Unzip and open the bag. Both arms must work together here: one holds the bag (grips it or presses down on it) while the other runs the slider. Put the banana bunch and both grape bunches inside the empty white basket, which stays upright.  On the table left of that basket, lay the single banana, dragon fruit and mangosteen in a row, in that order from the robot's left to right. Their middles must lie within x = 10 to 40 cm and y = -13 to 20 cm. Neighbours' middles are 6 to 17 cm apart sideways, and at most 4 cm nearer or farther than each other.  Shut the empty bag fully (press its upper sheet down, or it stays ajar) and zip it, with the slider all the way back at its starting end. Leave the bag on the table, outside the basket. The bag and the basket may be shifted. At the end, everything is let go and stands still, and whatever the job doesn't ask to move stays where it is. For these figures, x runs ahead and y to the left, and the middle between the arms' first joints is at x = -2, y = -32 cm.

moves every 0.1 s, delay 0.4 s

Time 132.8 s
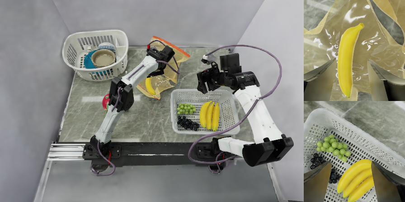C562 R563674360467575558585497553062 L498703400473581552593508535050

L488538482482507511500
L482548477477508514500
L483548478479508513500
L484545481482506511500
L489540486489504507500
L490540488492503506500
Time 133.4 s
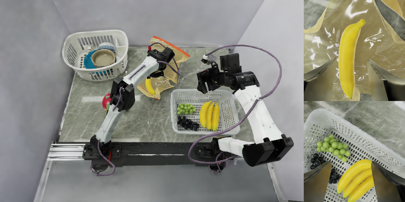C562 R563674360467575558585497553062 L497710398471585544594517530050

L493533491494502504460
L497519496497501502460
L498510499499501501462
L497509498498501501467
L496509497498501502468
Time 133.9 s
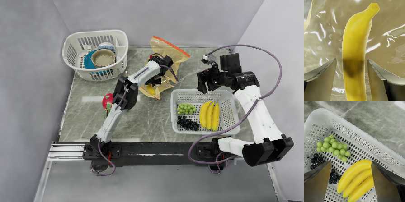C562 R563674360467575558585497553062 L494724393465587533593529522039

L496509495497500502468
L495508495497500502490
L495506495498500502490
L496493496
L496479496
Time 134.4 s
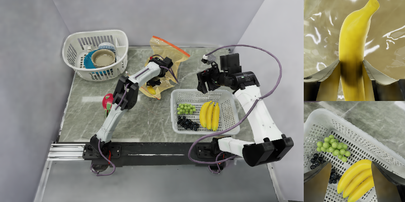C562 R563674360467575558585497553062 L495725394466587535594528521033

L496464496499500501490
L497450498501500499490
L498438498506500497490
L497430497510500495490
L497421497513500493490
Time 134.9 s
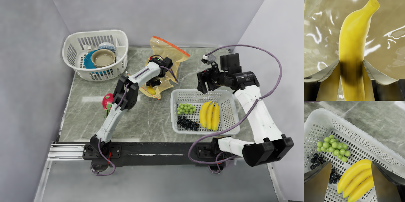C562 R563674360467575558585497553062 L494723394466587534594528521033

L498427499513500493490
L499420500516500492490
L499440500513500494490
L499455500510500496490
L498466500508499498490
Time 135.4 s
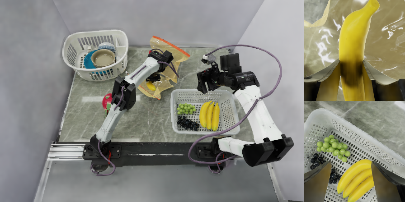C562 R563674360467575558585497553062 L494707394469587539595523522033

L498472500506499499490
L498473500506499499490
L498473501507499499490
L498478501506499499490
L498482500504500499490
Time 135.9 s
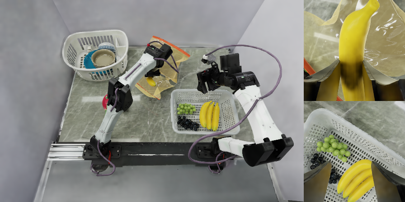C562 R563673360467575558585497553062 L494698394473586543596518523033

L500486500503500498490
L501492500
L502498500
L502502500
L502504500
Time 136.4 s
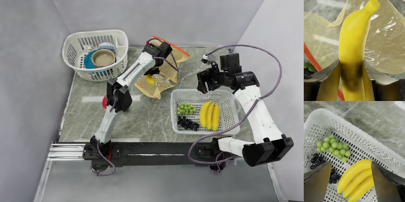C562 R563673360467575558585497553062 L493692394473584547595516525033

L502504500
L502504500
L502504500
L502504500
L501504500
L501504500
L501504500
L501504500
L501504500
L501504500
L500503500
L500502500
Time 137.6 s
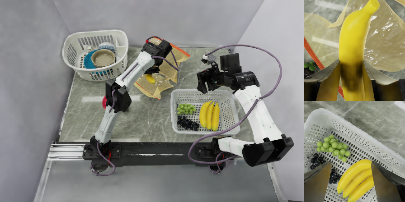C562 R563673360467575558585497553062 L493691394474584548596515525033

L500502500
hold
hold
L494499486
L487497473498502500490
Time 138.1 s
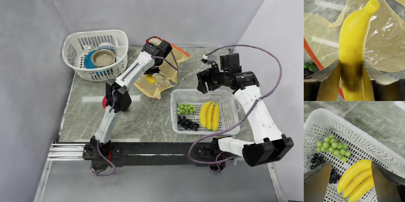C562 R563673360467575558585497553062 L493691394474584548596515525033

L481491461498503500490
L489478472503503496490
L491472475505503494490
L490478474504503495490
L484488465500503498490
L488491472500503499490
L485489474500503498490
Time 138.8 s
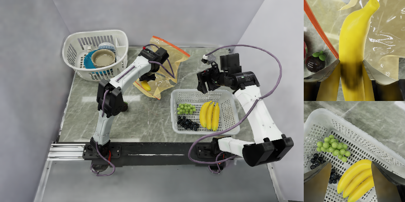C562 R563673360467575558585497553062 L487691383473585545596518522033

L480490474500503498490
L474492471499504499490
L467491473499504499490
L464492478499505498490
L464496483499505499490
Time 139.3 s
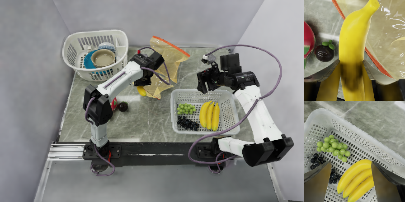C562 R563673360467575558585497553062 L480689371475586545596518520033

L460499489498505499490
L459501494498506500490
L457503497497506500490
L470502499498506500490
L471502500499507500490
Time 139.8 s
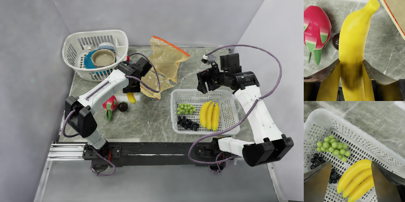C562 R563674360467575558585497553062 L466687360477587544597517516033

L469503501499508500490
L460505500498507500490
L466502502499506499490
L469502503499507499490
L468503503499509499490
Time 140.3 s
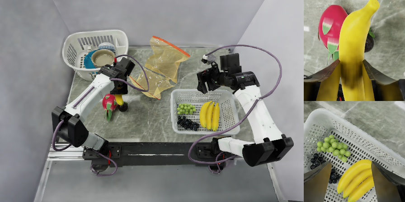C562 R563674360467575558585497553062 L452689359479588542598517513033

L461506502498509500490
L468503502499507500490
L470502502499509500490
L469503503499510499490
L461505502499509499490
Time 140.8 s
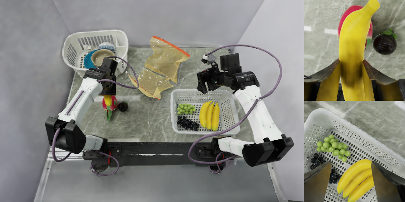C562 R563674360467575558585497553062 L436691358479589540598517512033

L467504502499507499490
L470505503500509500490
L469507505500511499490
L464510504500510499490
L464520504500508500490
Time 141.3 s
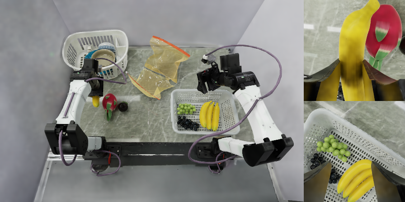C562 R563674360467575558585497553062 L420693357480591537598517510033

L471531506499509500490
L483530507499509499490
L489534509500507499490
L494536511502506499490
L497537510503505499490
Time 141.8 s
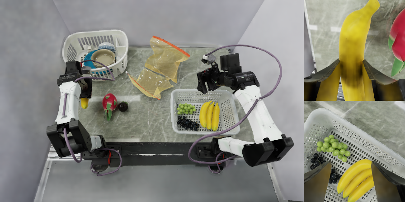C562 R563674360467575558585497553062 L408697356481591537598518505033

L497538509502503499490
L496533511503502500490
L496528512504502500490
L496525511504502500490
L496520510503502500490
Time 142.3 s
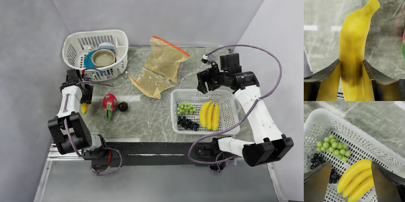C562 R563674360467575558585497553062 L406711355484592535598517500033

L497516510503502499490
L497514509502502499490
L498513506
L498514505
L499514504
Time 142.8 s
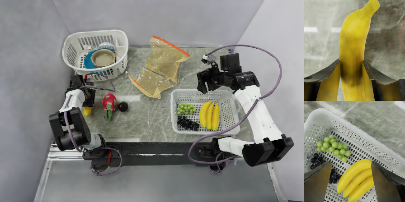C562 R563674360467575558585497553062 L405720357483592536598518500033

L499514504
L499511503
L499508503501502499520
L499506503501502499520
L499505503501501499519
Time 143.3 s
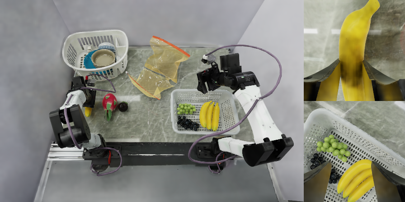C562 R563674360467575558585497553062 L405723357483591537598518500033

L499505502
L499505502
L500504501
L500504500
L501502500
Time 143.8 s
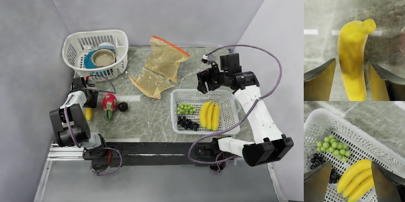C562 R563674360467575558585497553062 L405724358483591538598519500052

hold
hold
hold
R501497514501501500500 L500486499
R501495529502501501500 L500473498
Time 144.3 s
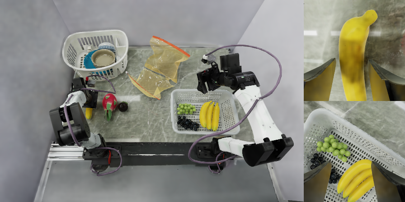C562 R563674360467575558585497553062 L405726358484591539598517499052

R501492543504501502500 L501460498
R501492537505501502500 L499458501
R502489540507501503500 L500453502
R501485542508500504500 L502454497
R501482550509500504500 L503451495
R501486542508500504500 L503458496
